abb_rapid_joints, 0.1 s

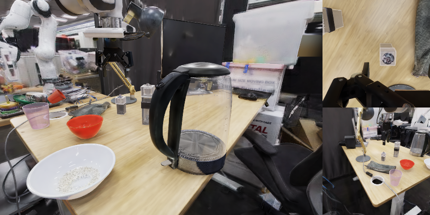R joints 2 20 1 -107 0 129 -19, 630 35 169, 1 0 -100, -35 94 0, 89. Camera 126 -435 268, 85 43 -32, 46 -89 2
MoveAbsJ [2.3,20.2,1.0,-107.5,-0.2,128.6,-18.8], vmax, fine, tool0;
g_MoveTo 88.6;

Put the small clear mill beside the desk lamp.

MoveAbsJ [2.2,19.7,1.0,-107.5,0.1,127.5,-18.6], vmax, fine, tool0;
